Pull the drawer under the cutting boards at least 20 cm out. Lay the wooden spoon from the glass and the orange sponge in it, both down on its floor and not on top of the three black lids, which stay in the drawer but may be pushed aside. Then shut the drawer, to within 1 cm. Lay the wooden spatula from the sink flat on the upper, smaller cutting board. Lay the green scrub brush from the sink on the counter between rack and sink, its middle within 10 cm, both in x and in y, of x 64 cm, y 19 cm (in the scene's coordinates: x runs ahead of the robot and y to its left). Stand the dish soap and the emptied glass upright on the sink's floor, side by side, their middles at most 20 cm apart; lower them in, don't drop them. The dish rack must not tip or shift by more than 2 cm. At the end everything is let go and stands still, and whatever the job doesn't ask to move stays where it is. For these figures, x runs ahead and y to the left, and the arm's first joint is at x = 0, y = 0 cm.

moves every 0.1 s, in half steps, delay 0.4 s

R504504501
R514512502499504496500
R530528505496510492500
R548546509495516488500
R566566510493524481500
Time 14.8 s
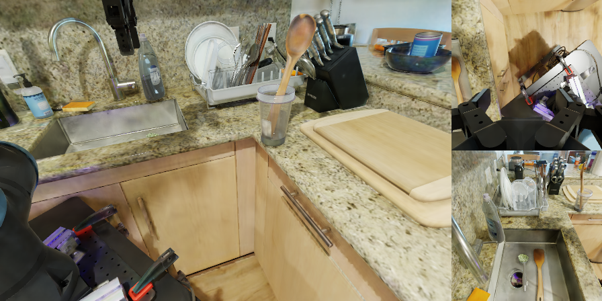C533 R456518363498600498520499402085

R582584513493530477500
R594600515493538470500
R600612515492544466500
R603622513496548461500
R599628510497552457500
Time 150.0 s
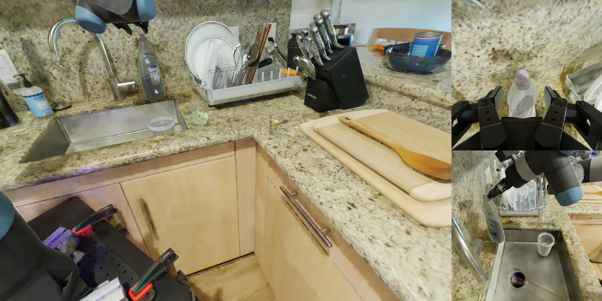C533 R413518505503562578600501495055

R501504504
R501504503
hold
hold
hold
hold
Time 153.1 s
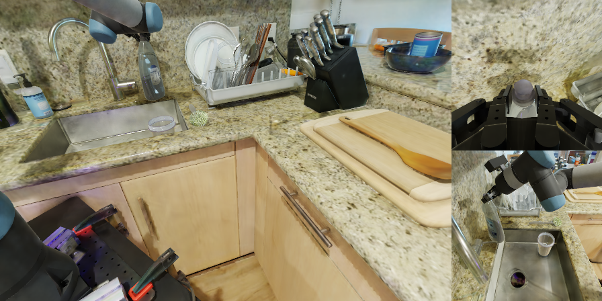C533 R413526516503562579600500496029

R504450487
R505448485
R507452485
R506454487
R506462489
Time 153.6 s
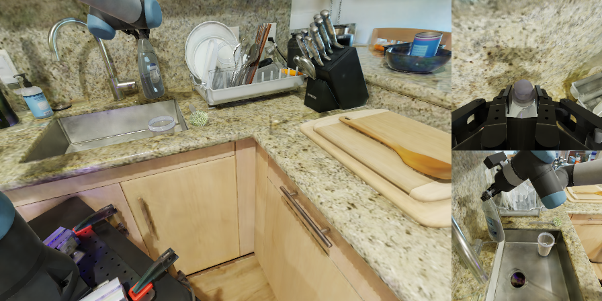C533 R413523516503563578600500496029

R506470494
R506476495
R506480495
R506480495
R506482495
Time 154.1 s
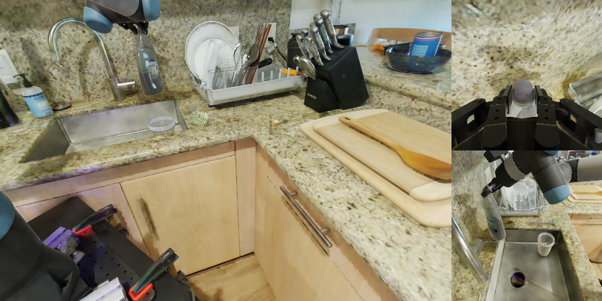C533 R413519514503563578600500496029

R505484497
R503488497
R503494499
hold
hold
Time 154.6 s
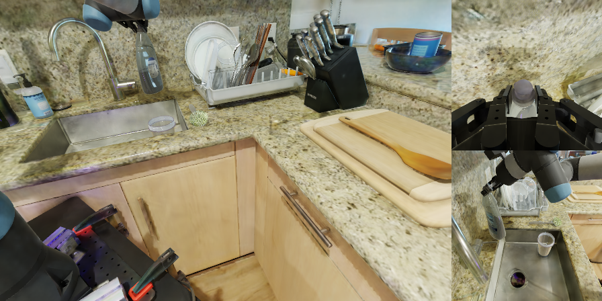C533 R413517514503562578600500496029

hold
R497504501
R497504501
R497504501
hold
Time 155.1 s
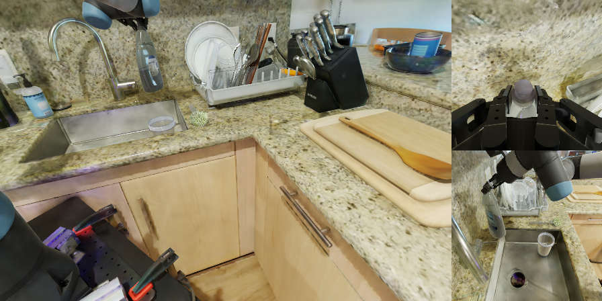C533 R413515513503562579600500496029

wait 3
R504508489
R518516455
R534530412
R545538371
R547544349
R541538364
R528528398
R518516435
R509506463
R506500481
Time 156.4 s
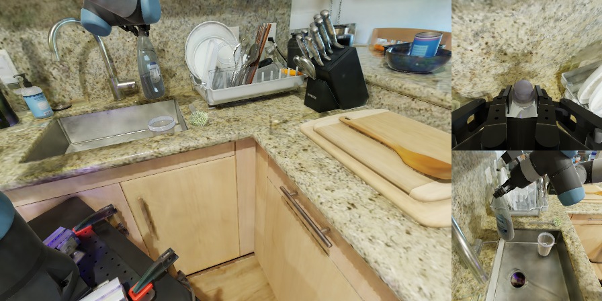C533 R418520501503562578600500496028

R506496489
R504496495
R503496499
hold
hold
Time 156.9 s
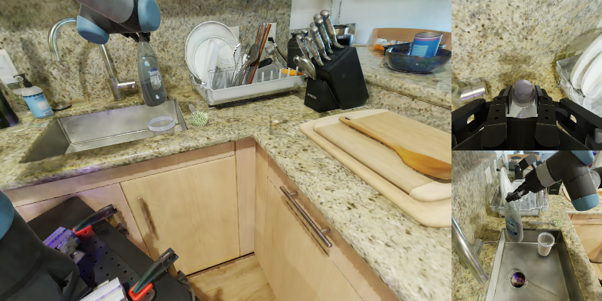C533 R420524491503562578600500496028

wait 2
R500522500
R499574489
R496640474
R492698451
R489718436
R487692435
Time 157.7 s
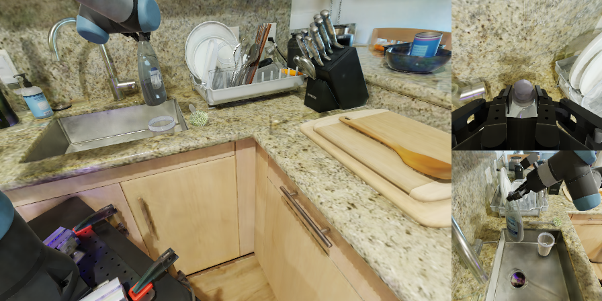C533 R421523490503562579600500496028

R489640448
R492588464
R496552480
R499530489
R500520494
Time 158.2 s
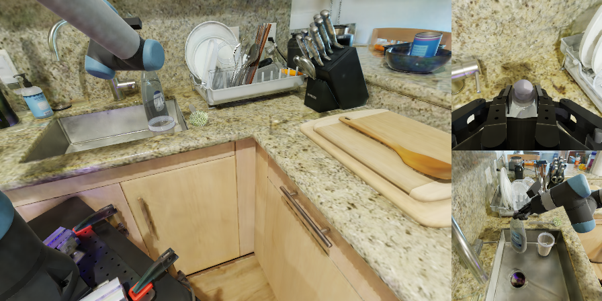C533 R420548484503561579600500496028

R499514496
R501512498
R501508498
hold
hold
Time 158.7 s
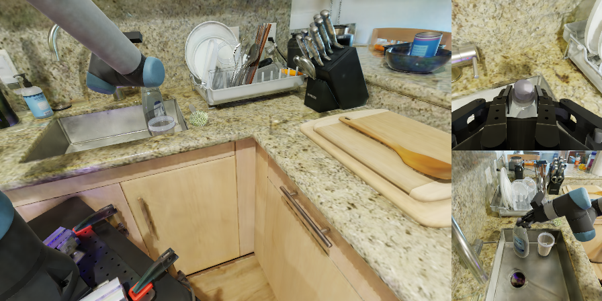C533 R419555481503561579600500496028

hold
hold
hold
hold
hold
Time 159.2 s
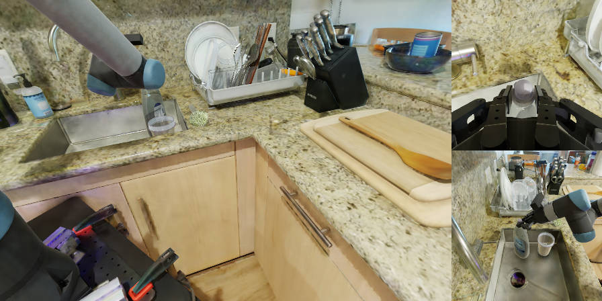C533 R419557480503562579600500496028

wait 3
R499504502
R499512502
R499522502
R499532502
R500536500
R498536499
R499534497
R499532497
R499524497500500500532
R498518499500500500532
R498514499500500500532
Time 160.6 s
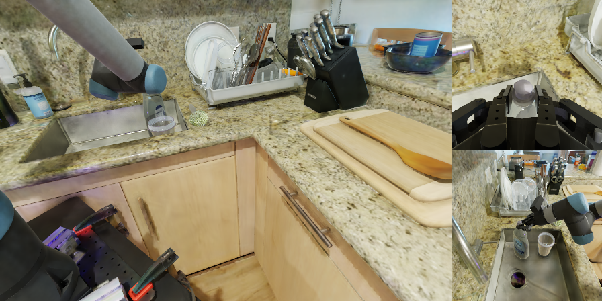C533 R419560481503562579600500496028

R498510499500500500532
R499508497500500500530
R499508497498500499515
R499508497
R499508497
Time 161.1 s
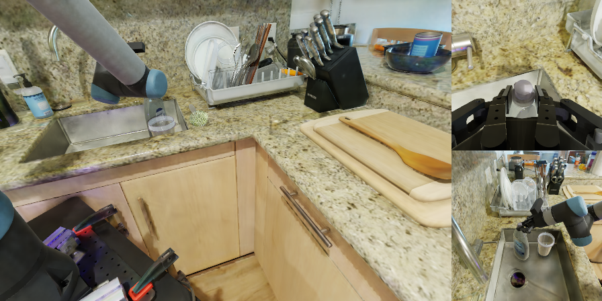C533 R419563481503561579600500496037

R498498493
R498490487
R498480480
R497468476
R498460474
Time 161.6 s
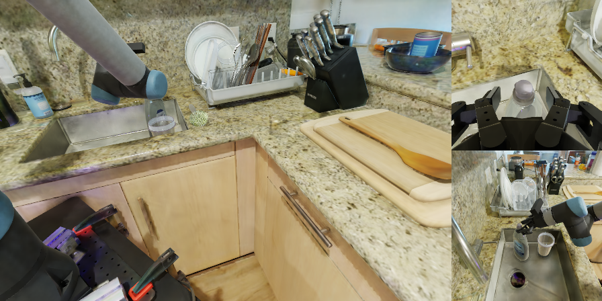C533 R419563481503561579600500496060

R500456473
R501452475502500501525
R501450477502500501525
R502448482502500501525
R501448484502500501525
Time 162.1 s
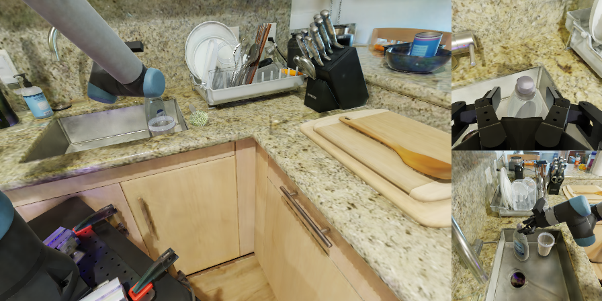C533 R419562478503562578600500496060

R502446486502500501516
R502446488
R503446490
R503446490
R502444492
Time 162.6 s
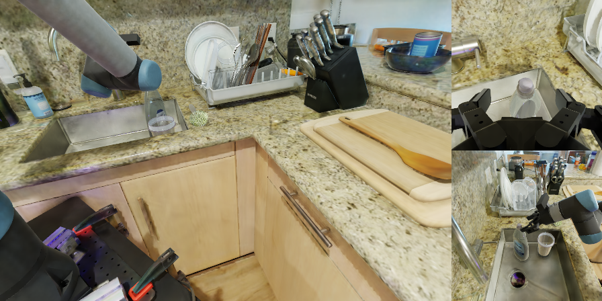C533 R418556475503562578600500496084

R502442492
R502440492
R502440492
R504444495
R504448495
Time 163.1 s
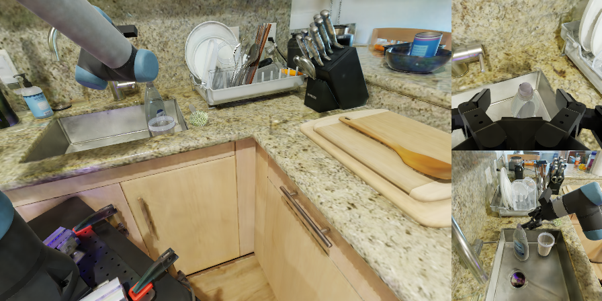C533 R418549473503562578600500496085

R503460497
R503468499
R502476501
R504480501
R504484501
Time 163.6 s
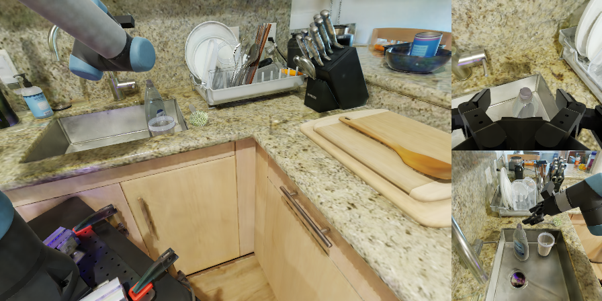C533 R418543472503562578600500496085

R504484501
R504486501
R502490501
R502494501
hold
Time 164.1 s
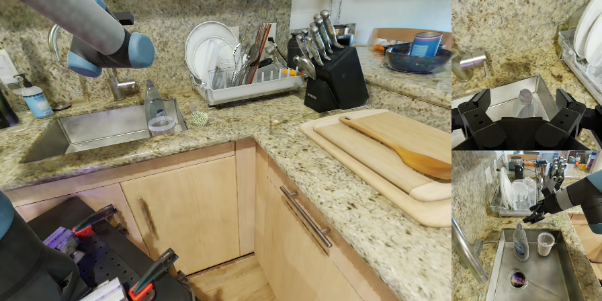C533 R418541471503562578600500496085

hold
hold
hold
hold
hold
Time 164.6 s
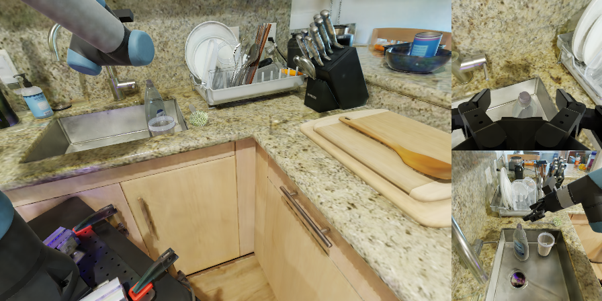C533 R419539472503561579600500496085

hold
hold
hold
hold
hold
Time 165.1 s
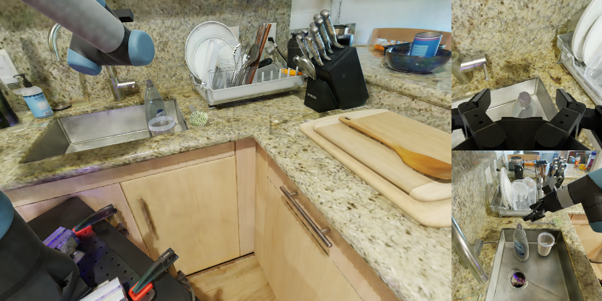C533 R419539472503561579600500496085

hold
hold
hold
hold
hold
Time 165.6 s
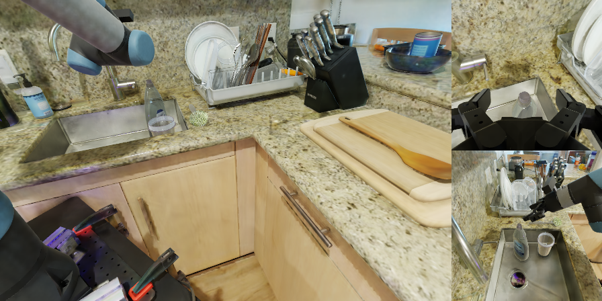C533 R419539472503561579600500496085

hold
hold
hold
hold
hold
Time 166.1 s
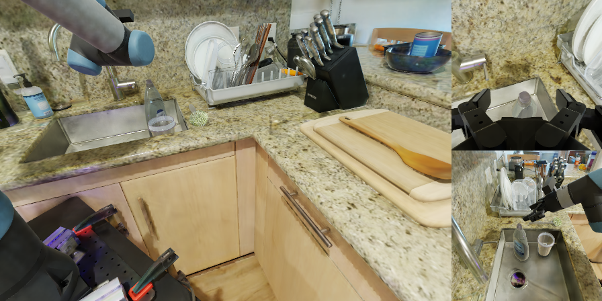C533 R419539472503561579600500496085

done
